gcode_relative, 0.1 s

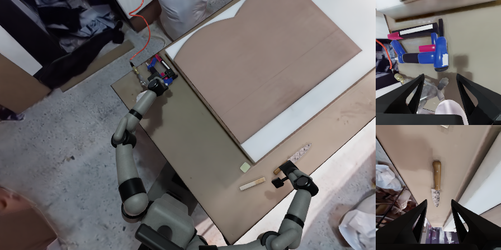R 496 -431 117, 29 -16 -94, 37 93 -5, 51. L 566 434 92, 30 13 -95, -38 -89 -24, 70. Camera 266 63 1128, 16 9 -98, 51 -86 0

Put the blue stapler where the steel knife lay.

T1 G91 G1 X0.0 Y0.0 Z0.0 A0.0 B0.0 C0.0 S51.9
T2 G91 G1 X0.1 Y-1.8 Z0.0 A-0.1 B0.2 C-0.4 S70.4
